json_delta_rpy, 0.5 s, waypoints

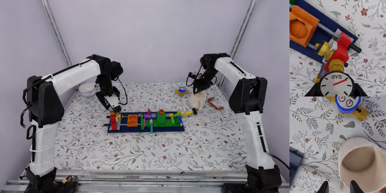R 508 -299 127, 19 20 -96, 50 -86 -8, 28. L 343 198 164, 1 0 -100, -57 82 0, 44. Camera -173 6 660, 77 2 -64, 1 -100 -2

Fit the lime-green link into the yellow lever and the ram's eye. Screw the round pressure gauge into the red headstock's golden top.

{"right": {"position": {"x": 0.0, "y": 0.0, "z": -0.2}, "rotation": {"roll": 0.0, "pitch": 0.1, "yaw": 0.0}}, "left": {"position": {"x": -1.1, "y": -1.6, "z": -2.1}, "rotation": {"roll": -0.5, "pitch": 0.9, "yaw": 0.6}, "grip": 0.70}}
